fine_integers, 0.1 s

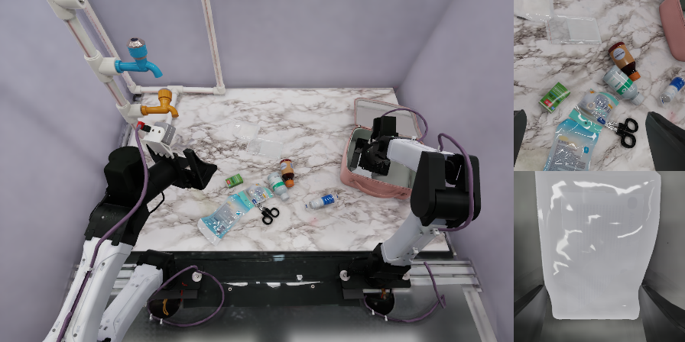R 360 -347 22, 39 -11 -91, -30 -95 -1, 69. L 237 188 274, 79 -54 -29, -42 -83 37, 89. Camera -110 44 852, 49 -1 -87, -1 -100 0
35976,-34679,2201,29846,-4615,6368,6935,23689,18835,27402,21411,-2127,13974,8920

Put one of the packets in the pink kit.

35915,-34517,9884,29867,-4429,6466,7105,23695,18833,27405,21410,-2129,13976,8920
